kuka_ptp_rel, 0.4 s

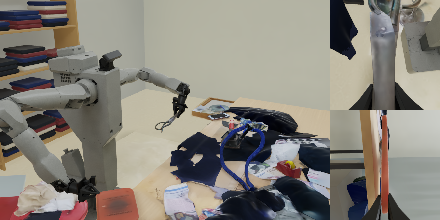R joints -53 -107 111 112 2 -8 -58, 368 -603 21, 100 -7 2, -2 0 100, 9. L joints 37 82 -45 -111 36 12 73, 451 304 93, -7 -67 -74, -100 10 1, 25. Torso joints -434. Base. Camera 1087 -1628 881, -33 88 -34, 94 35 0

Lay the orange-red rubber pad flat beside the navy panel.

R: PTP_REL {A1 -0.01, A2 0.17, A3 -0.11, A4 2.68, A5 1.13, A6 -2.83, A7 -0.01}
R: GRIP(0.0)
L: GRIP(0.0)
